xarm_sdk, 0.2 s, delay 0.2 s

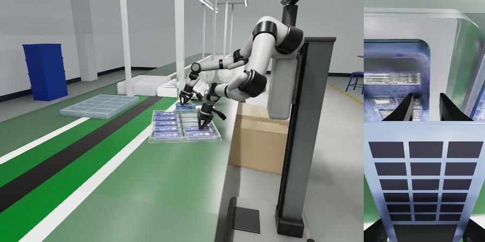R 552 -310 47, 32 -2 -95, 10 100 1, 55. L 359 65 23, 25 8 -96, -33 94 -1, 20. Camera 130 1278 477, 25 -91 -32, -96 -26 0
right.set_servo_cartesian([552.0, -309.6, 47.3, 179.6, 18.7, 174.3])
right.set_gripper_position(516)
left.set_servo_cartesian([358.6, 64.8, 22.7, -179.6, 15.4, -160.5])
left.set_gripper_position(188)

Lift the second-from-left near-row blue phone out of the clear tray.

right.set_servo_cartesian([551.4, -308.4, 44.1, 179.4, 18.6, 174.4])
right.set_gripper_position(128)
left.set_servo_cartesian([359.0, 64.7, 21.9, -179.6, 15.5, -160.5])
left.set_gripper_position(192)
